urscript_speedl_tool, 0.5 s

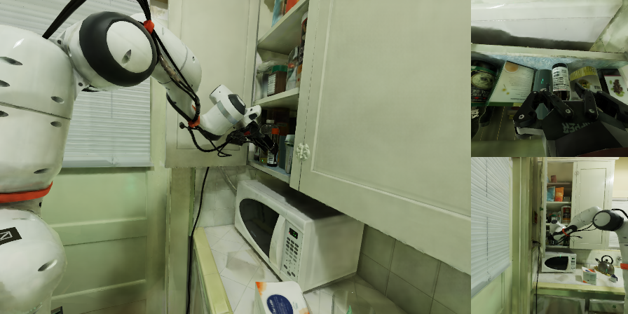R 157 70 845, 70 65 29, -38 1 92, 66. Camera 503, 1 13 99, 100 -7 0

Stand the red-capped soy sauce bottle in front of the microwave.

speedl(in_tool([-0.008, 0.000, 0.009, 0.00, 0.00, 0.00]), a=5)
rq_move(63)
